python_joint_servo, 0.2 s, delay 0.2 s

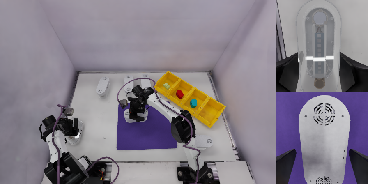R joints 40 130 115 -61 -24 -53, 334 42 85, -10 46 -88, 99 13 -5, 94. L joints 42 67 40 -36 22 36, 212 439 83, 57 0 -82, 1 -100 0, 61. Camera -83 6 989, 55 3 -84, 4 -100 -1
right.servo_j([0.706, 2.266, 2.011, -1.062, -0.426, -0.921])
right.gripper.move(0.094)
left.servo_j([0.731, 1.162, 0.692, -0.621, 0.387, 0.635])
left.gripper.move(0.061)

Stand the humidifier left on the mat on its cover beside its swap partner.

right.servo_j([0.705, 2.254, 1.973, -1.009, -0.423, -0.922])
right.gripper.move(0.082)
left.servo_j([0.733, 1.157, 0.687, -0.636, 0.387, 0.638])
left.gripper.move(0.080)
